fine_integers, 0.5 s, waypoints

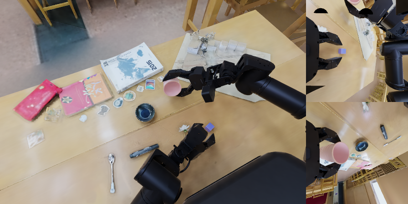R 480 -168 100, 44 67 -60, 60 27 75, 77. L 233 -225 47, 23 -79 -57, -96 -28 0, 52. Camera 166 66 741, 39 -19 -90, -45 -90 0
48034,-16762,9953,12331,24215,13575,7681,23346,-22460,4712,19017,-14269,9900,5227

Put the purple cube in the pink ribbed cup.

48054,-16762,9966,12318,24221,13573,3654,24232,-25521,2422,19006,-14292,9891,1258
